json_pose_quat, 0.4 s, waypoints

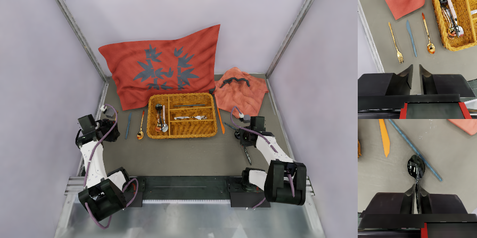R 223 -316 28, 46 8 -88, 16 -99 0, 7. L 235 355 137, 68 -18 -71, -25 -97 1, 18. Camera -165 -2 963, 50 4 -86, 0 -100 -4
{"right": {"position": [0.223, -0.316, 0.028], "rotation": [0.021, -0.968, -0.076, -0.239], "gripper": 0.007}, "left": {"position": [0.235, 0.355, 0.137], "rotation": [0.053, 0.918, -0.117, 0.375], "gripper": 0.018}}

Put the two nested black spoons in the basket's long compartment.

{"right": {"position": [0.229, -0.316, 0.116], "rotation": [0.023, -0.965, -0.081, -0.250], "gripper": 0.000}, "left": {"rotation": [0.049, 0.918, -0.116, 0.375]}}
